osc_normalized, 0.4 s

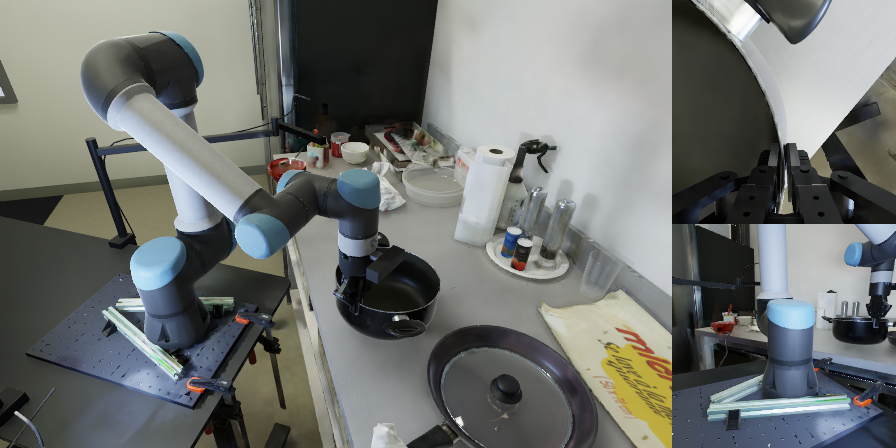R 251 -361 142, 0 -1 -100, -100 -8 0, 4. Camera -227 -762 746, 61 58 -54, 69 -72 0

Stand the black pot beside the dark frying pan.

[-0.023, -0.010, -0.141, 0.000, 0.000, 0.000, 0.99]
